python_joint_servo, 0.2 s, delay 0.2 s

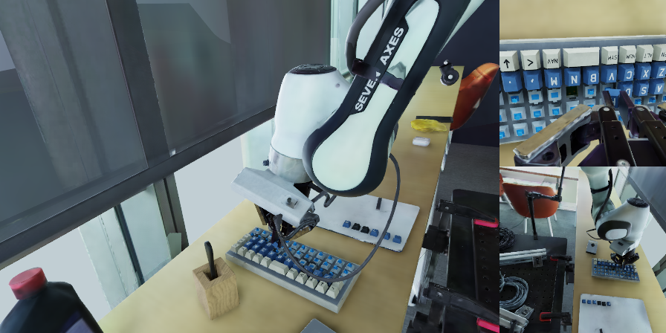R joints 24 41 -10 -117 11 170 99, 621 133 57, 23 -1 -97, 97 -4 23, 14. Camera 352 557 450, 56 -72 -41, -81 -57 -9
arm.servo_j([0.413, 0.718, -0.166, -2.035, 0.195, 2.963, 1.726])
arm.gripper.move(0.014)

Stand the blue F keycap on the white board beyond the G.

arm.servo_j([0.317, 0.634, -0.149, -2.093, 0.195, 2.882, 1.629])
arm.gripper.move(0.000)
